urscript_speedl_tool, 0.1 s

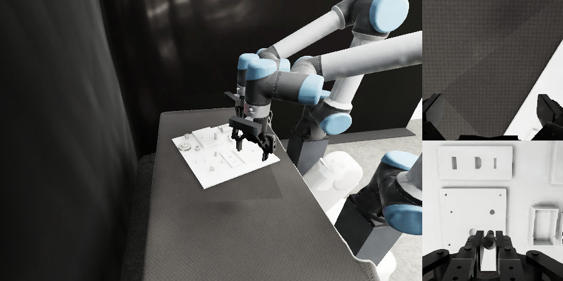R 140 547 894, 1 100 0, -45 1 89, 12. L 131 488 617, 0 100 0, -81 0 59, 85. Camera 696, 0 57 82, 100 1 0

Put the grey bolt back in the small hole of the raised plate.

speedl(in_tool([0.000, 0.000, 0.000, 0.00, 0.00, 0.00]), a=5) # right
rq_move(254) # right
speedl(in_tool([0.000, 0.000, 0.000, 0.00, 0.00, 0.00]), a=5) # left
rq_move(1) # left
